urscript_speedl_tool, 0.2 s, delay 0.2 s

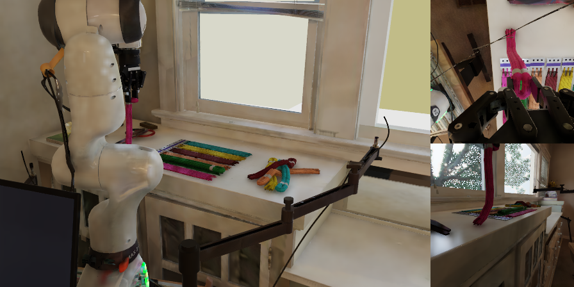R -283 298 1379, 0 100 -4, 53 3 85, 30. Camera 513, 0 32 95, 100 -1 0

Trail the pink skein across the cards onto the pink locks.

speedl(in_tool([-0.067, -0.004, 0.067, 0.01, -0.01, 0.00]), a=5)
rq_move(255)
